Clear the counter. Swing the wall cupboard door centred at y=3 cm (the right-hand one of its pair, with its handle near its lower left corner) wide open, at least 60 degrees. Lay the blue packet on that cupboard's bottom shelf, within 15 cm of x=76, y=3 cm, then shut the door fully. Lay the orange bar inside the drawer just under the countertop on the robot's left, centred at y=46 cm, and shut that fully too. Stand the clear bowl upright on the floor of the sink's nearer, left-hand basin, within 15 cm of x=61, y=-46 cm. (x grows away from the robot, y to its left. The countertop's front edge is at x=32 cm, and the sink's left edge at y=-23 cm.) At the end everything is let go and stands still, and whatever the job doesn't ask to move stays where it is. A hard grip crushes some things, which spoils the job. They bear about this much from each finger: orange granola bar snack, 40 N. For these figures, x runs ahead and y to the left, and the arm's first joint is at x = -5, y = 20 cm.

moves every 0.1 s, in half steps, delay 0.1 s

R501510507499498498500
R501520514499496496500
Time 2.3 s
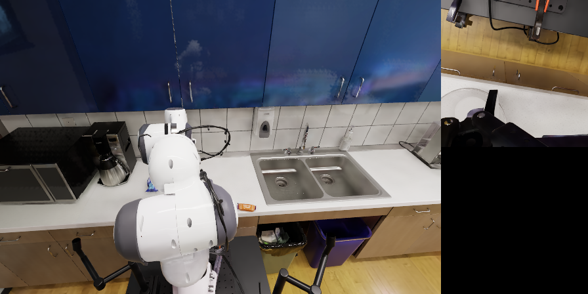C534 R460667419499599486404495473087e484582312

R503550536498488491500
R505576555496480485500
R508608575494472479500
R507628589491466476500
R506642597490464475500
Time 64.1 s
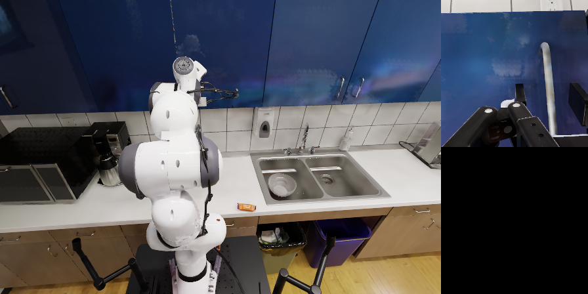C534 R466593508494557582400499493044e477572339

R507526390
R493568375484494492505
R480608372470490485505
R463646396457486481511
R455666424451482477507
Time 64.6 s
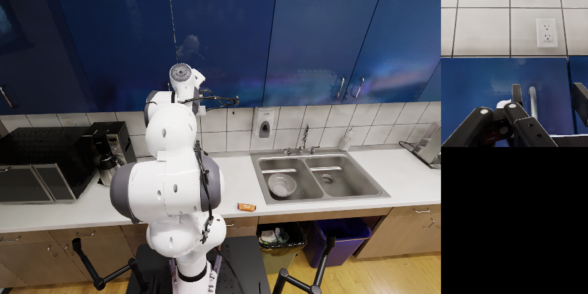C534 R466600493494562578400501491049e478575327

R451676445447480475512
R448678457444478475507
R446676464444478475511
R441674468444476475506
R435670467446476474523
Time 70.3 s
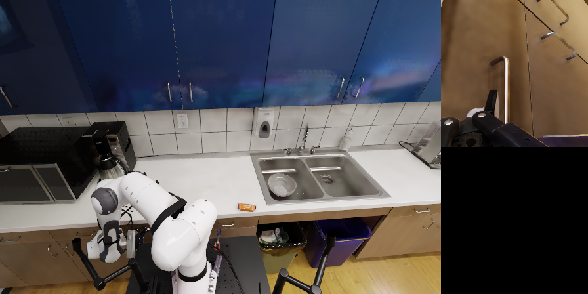C534 R403791433572548550506568427087e406651395

R496524521
R498530514
R497534512
R498536514
R498536514
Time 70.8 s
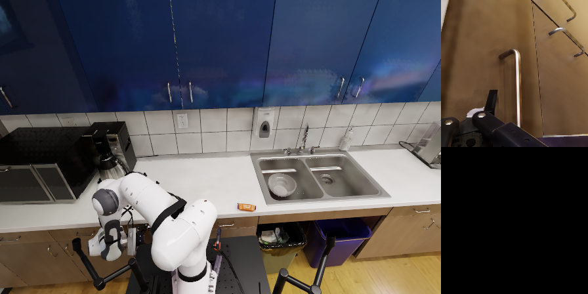C534 R403792436573547550507568427087e407653395

R497536515
R496534514
R496530511
R496526508
R497522505
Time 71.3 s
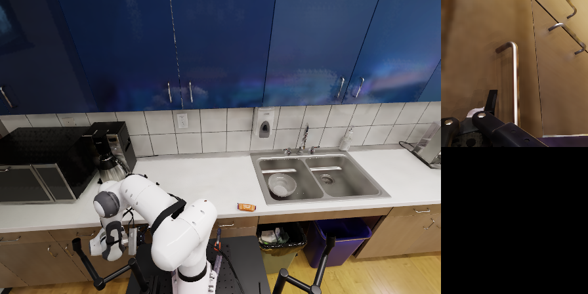C534 R403795438573547550507568427087e407656395

R498520504
R498518504
R498518504
R498516504
R498514504
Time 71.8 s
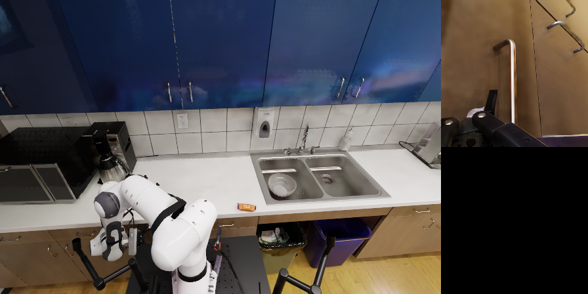C534 R403796438573547550506568427087e407657396

R498508504
R497504502
hold
hold
hold
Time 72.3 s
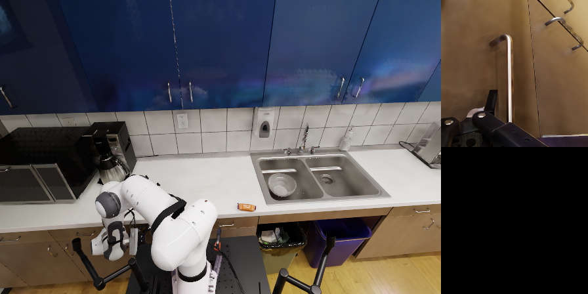C534 R403798439572548550506567426087e407658396

hold
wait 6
R504500492
R508502484497500500500
R510502471494500499500
R512502460492500499500
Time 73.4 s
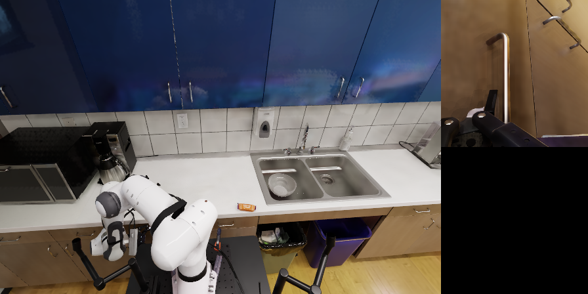C534 R402798438572549549506567426087e407658396

R512498447489500499500
R514496428482500499500
R515496406479500499500
R515496391478502497500
R517496379479502499500
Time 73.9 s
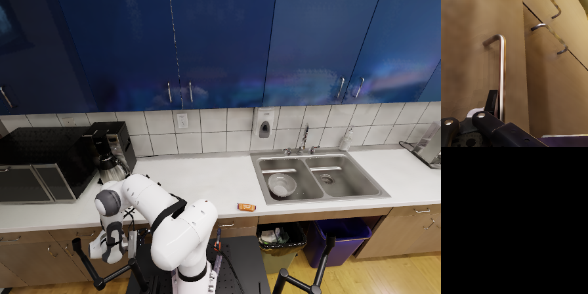C534 R403798431572551548507563422087e407656396

R516496372482502499500
R513498395486504501500
R513498398488506502500
R513500403491506502500
R512500409493506501500
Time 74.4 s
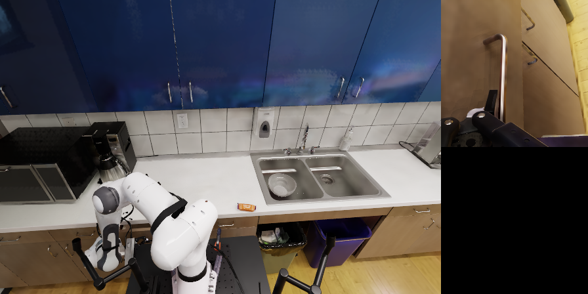C534 R404798416572554544509556418087e407653395

R511500414493506501500
R512500422496504501500
R511500430e482488468
R511500440
R509500447
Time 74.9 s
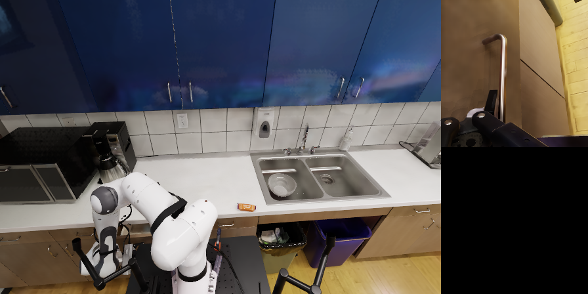C534 R405797407572555543508554416087e406652394

R509500450
R508500453
R508500453498506501500
R508500453498506501500
R508500455498506501500
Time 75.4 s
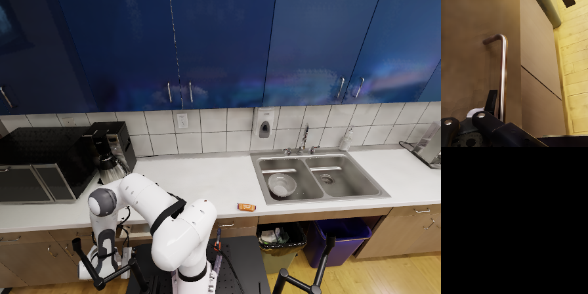C534 R405797403572554543509554416087e405652392

R508500455498506501500
R508500455498506501500
R508500455498506501500
R508500455498506501500
R508500455498506501500
R508500455498506501500
R508500455498506501500
R503488459498506501500
R497476464498506501500
R486450473500508503500
R477426480500508503500
R471384490513522507500
R476348499527534509500
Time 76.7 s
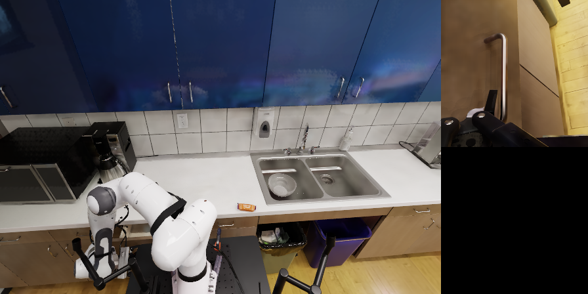C534 R401794402572556541506554416087e405648392

R492330506537546509500
R506328511542550510500
R540346522543552512500
R569364529544554511500
R606386543543556509500
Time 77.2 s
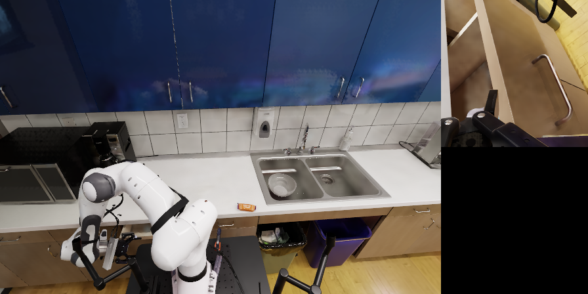C534 R397768406577554534481570432087e408630392

R632402554545558508500
R649416563545558508500e566392509
R656426565544558511500e569396504
R657430562544558514500
R654430559544558514500
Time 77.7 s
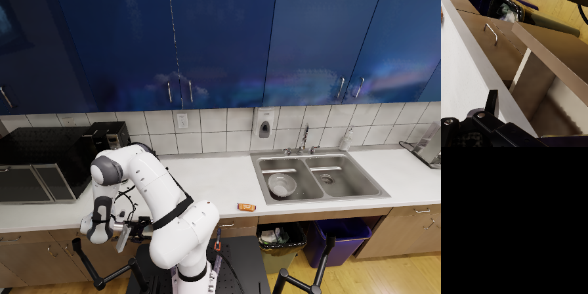C534 R418754421584550522459584464087e419615397

R650432554542558515500
R648436551544558516500
R644442546544558516500
R643446542545556515500
R639452537546556517500
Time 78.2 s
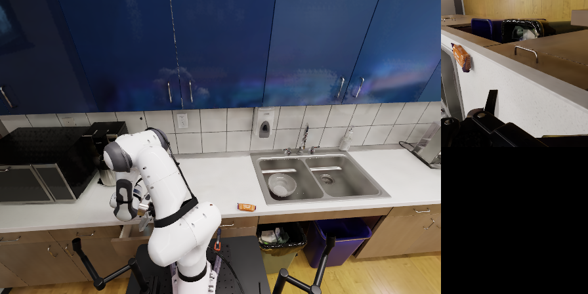C534 R446745437585551507448586503087e433603400

R635456535546554517500
R634462534548552515500
R634466534548550515500
R633472530548550515500
R632476525548550515500
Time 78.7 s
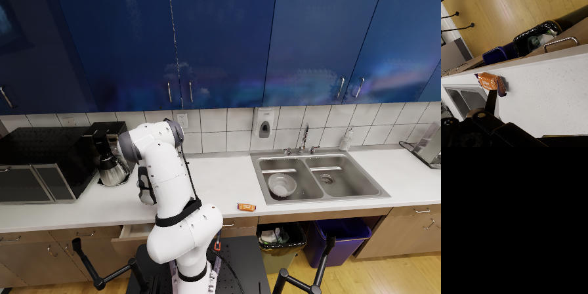C534 R472739447582558494450575544087e446595402

R629482520550550514500
R626486517551550516500
R624490511551550516500
R623494510551550516500
R621496508551550516500
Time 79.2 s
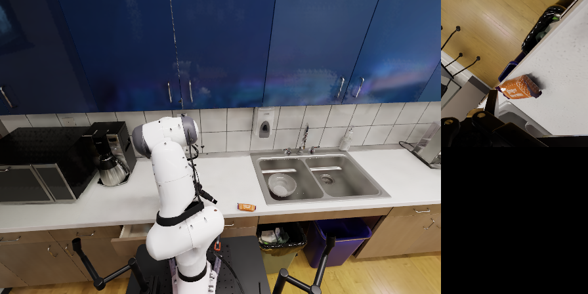C534 R499738454574566488465553577087e459591403

R620498507551550516500
R620500507550550514500
R619500508550550514500
R610502510548548513500
R603502510546544512500
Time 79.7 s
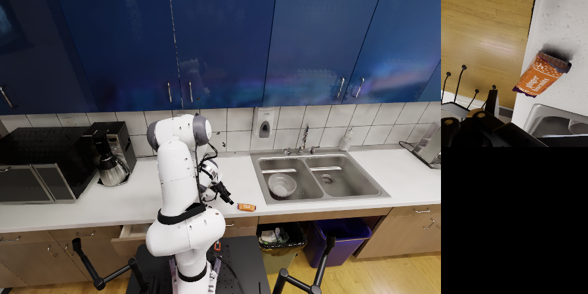C534 R522738457566574488486528595087e469590404

R585504514539538510500
R572506517535532508500
R549506517527524504500
R535508515521516504500
R517506512514510502500
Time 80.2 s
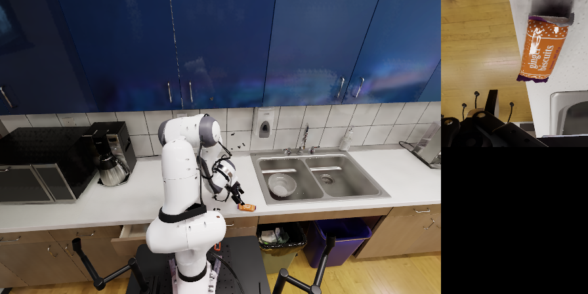C534 R540738458558581491509505600087e477590405

R509504511508506501500
R503502510507504499500
R502502509506504501500
R502502509506504501500
R502502509506504501500
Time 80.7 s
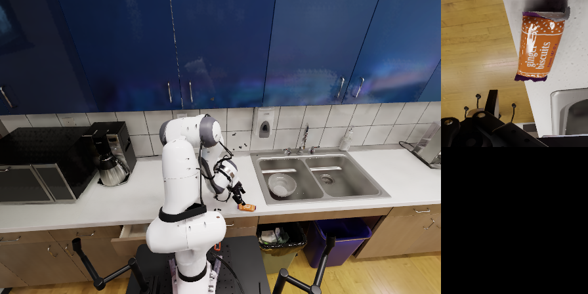C534 R541739459558581492511503599087e477591406

R501500507506504501500
R501500504
hold
hold
hold
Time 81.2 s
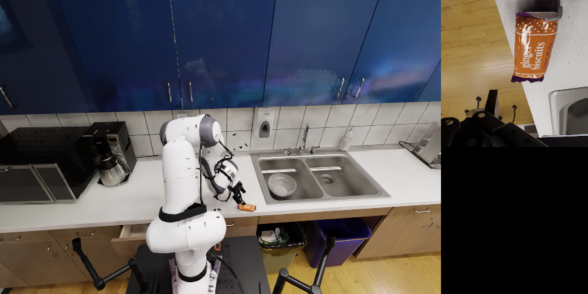C534 R541739460558581493513500599087e477591406

hold
hold
hold
hold
hold
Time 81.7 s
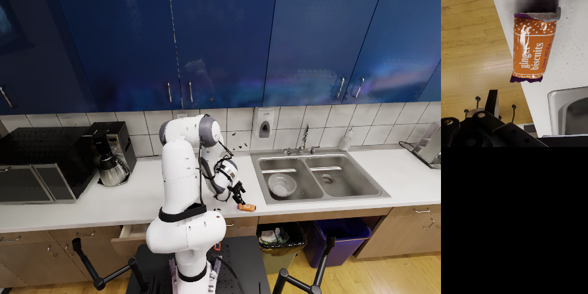C534 R541739460558581493512500599087e477591407

hold
R497528492500504500500
R493550491500508500500
R491560489498508501500
R492562496498506501500
R494558502
R495550507
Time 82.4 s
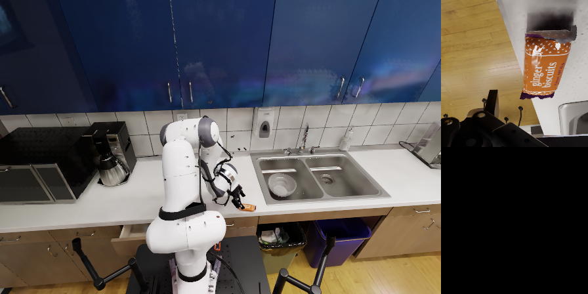C534 R541746458557581491516500599087e476596411

R496542508
R496536508
R495528507
R493524508
R492524506
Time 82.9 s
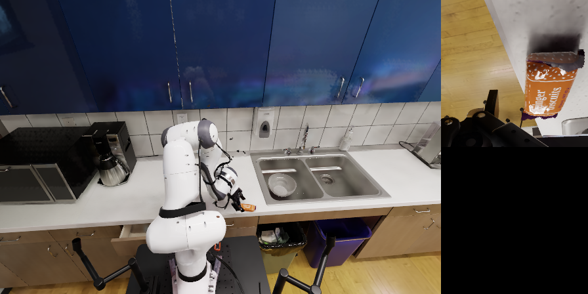C534 R541753458558581490516501599087e475601416

R492524506
R494524505
R494518505501502502460
R494512505501500502460
R494508505501500502460
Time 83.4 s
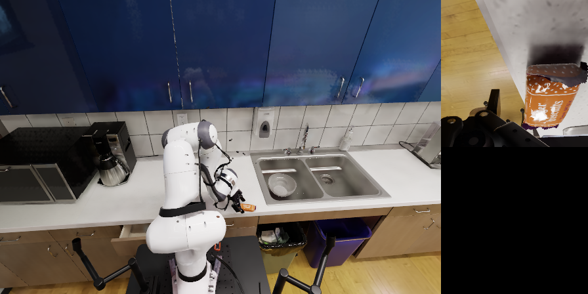C534 R541756458558581490517500599079e474604418

R492506503501500502460
R492504503501500502460
R492504503501500502460
R494504502500500500460
R494504502498500501460
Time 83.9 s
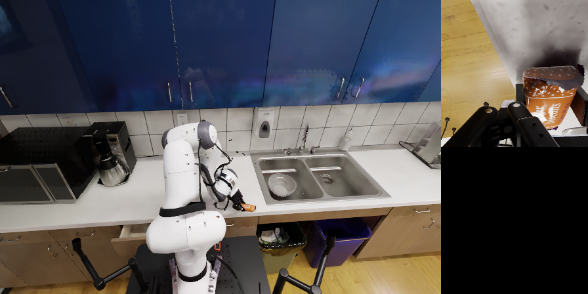C534 R541756458558581490517500599044e474604418

R494504502498500501460
R496504501
R496504501
R497504500
R496504498
R498504497
R498504497
R498504497
R498504497
R498504497
R498504497
R498504497
R498504497
R496490498
R494478499
R484440505500498503490
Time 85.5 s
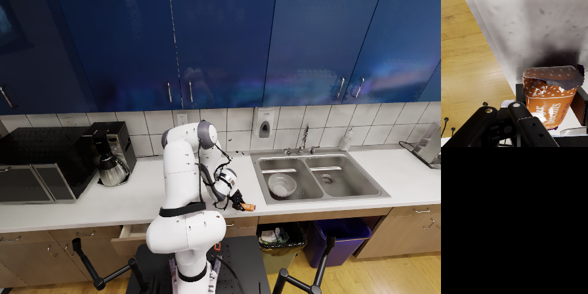C534 R540756459558581490517500599044e474604418

R473402508
R432386518499482511490
R392384519496468521490
R354406516495456529490
R338428511495450532490
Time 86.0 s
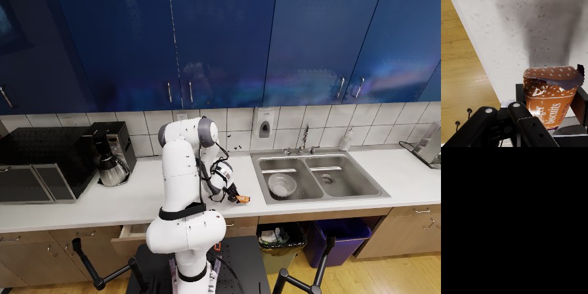C534 R529745467553585498506498600044e474595410

R332444511496446534490
R332456513496444537490
R337460517496442537490
R341462519497442535490
R348462514497440535490
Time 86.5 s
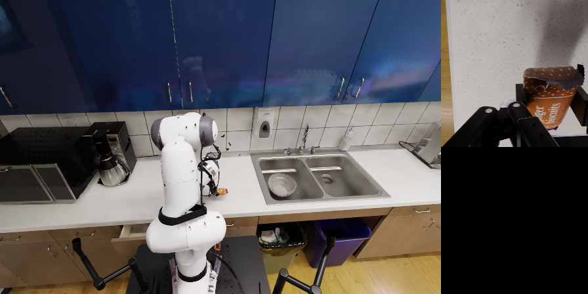C534 R495738475532594511472498596044e474586400

R350464507498440532490
R353466492495438529490
R355468482494438528490
R357472465491436525490
R362476451491436520490
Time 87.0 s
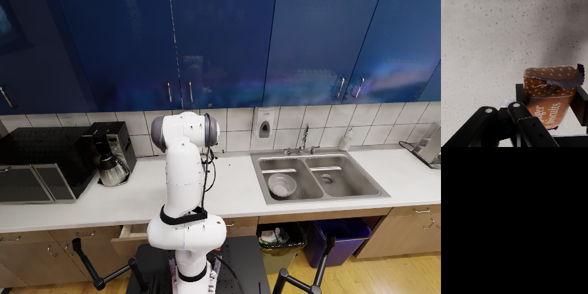C534 R464735478508599515443492581044e475584397

R369482428488436514490
R377488409485436510490
R388494387481436505490
R399498376479438499490
R412504363478440495490
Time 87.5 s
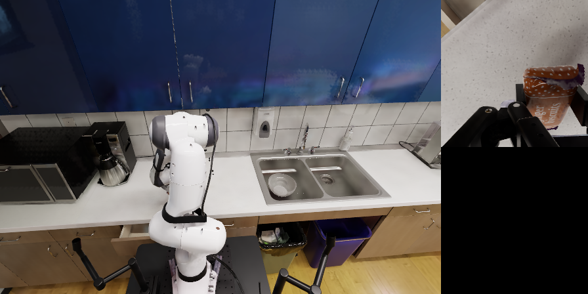C534 R430733464489599505414488550044e475583396

R421506356478442492490
R427508354480444491490e455486469
R427510351480444488490e450488473
R426512352480444488490
R424514353480446488490
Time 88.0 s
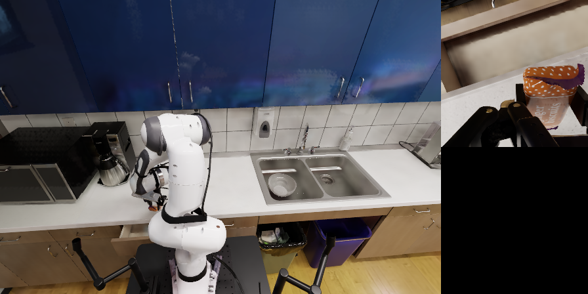C534 R409736438492599488402495518044e469583395

R435538376484456490490
R442564398487464493490
R462582433489478493490
R473592463493488495490
R486580488498496497490
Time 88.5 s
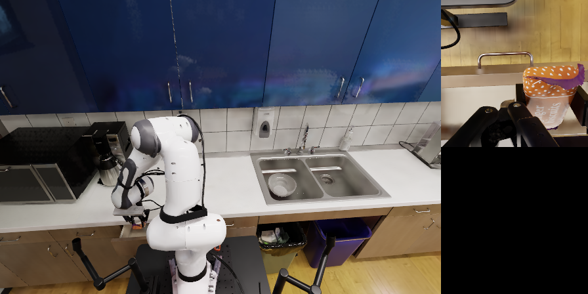C534 R395742415500598479400499494044e460587398

R493564498
R499540506
R505522509
R507510512505498496490
R510506513505498496490
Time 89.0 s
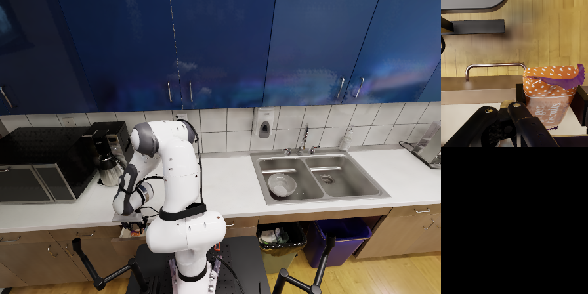C534 R392751413500597476400498493044e455594405

R512506511505498496490
R513506510505498496490
R511504507
R507502505
R502500503
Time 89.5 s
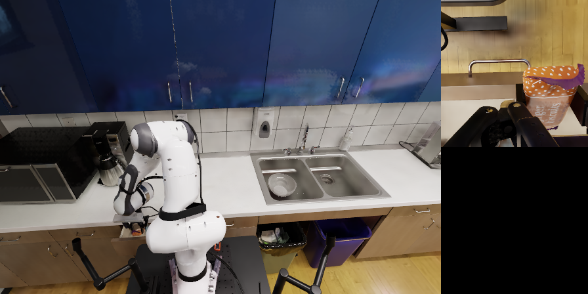C534 R393752414501597477400500493044e455594405

hold
hold
hold
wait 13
R503520513
R501540527
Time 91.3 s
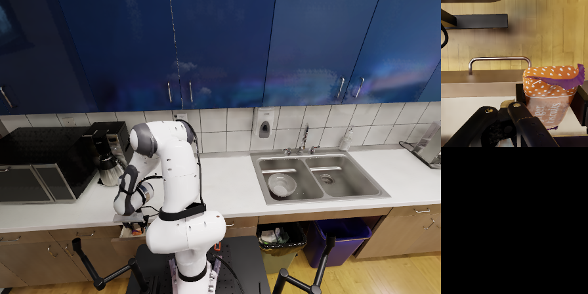C534 R393752415501598478400500493044e454594405

R497558541
R488572546
R479582545501500502490
R478586543504500502490
R478586540512500503490
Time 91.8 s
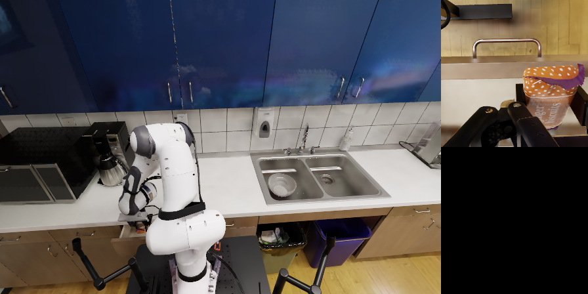C534 R395759422503598481400501492044e451599409

R479584537518500503490
R481584533525500503490
R482584532530500502490
R484586525532500502490
R487584518531500504490
